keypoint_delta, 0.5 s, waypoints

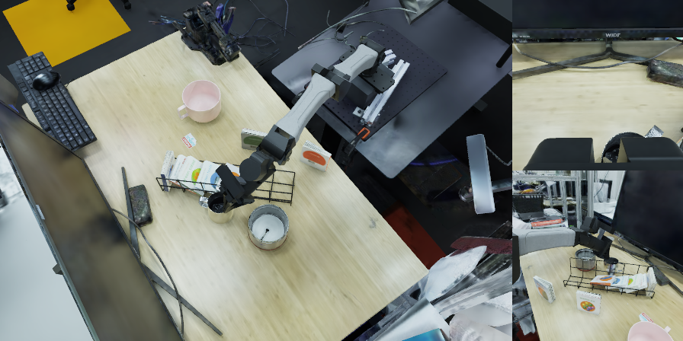R -79 1158 460, -70 55 -46, -55 -1 83, 1. Camera 1245, 0 89 45, 100 0 0

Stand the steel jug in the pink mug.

R505431501489478491494479484
